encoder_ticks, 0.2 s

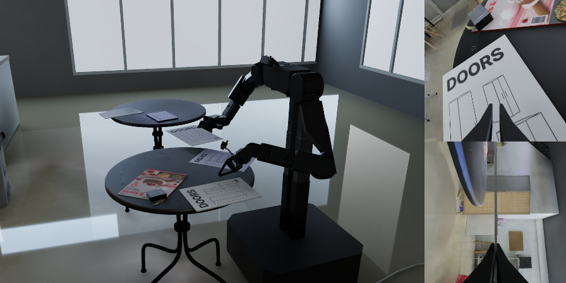R joints 19 65 33 -74 18 -56 -36, 300 -446 59, 84 55 0, 0 0 100, 2. L joints 0 -28 -21 113 -1 6 -53, 419 230 70, 84 3 -54, -25 -87 -43, 7. Camera 983 1690 791, -32 -88 -34, -94 34 0
2260,2787,2429,1210,2256,1415,1639,2,2052,1730,1810,3334,2037,2116,1448,7

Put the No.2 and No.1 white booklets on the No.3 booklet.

2260,2787,2429,1210,2256,1415,1639,0,1939,1614,1812,3407,1978,2105,1574,11
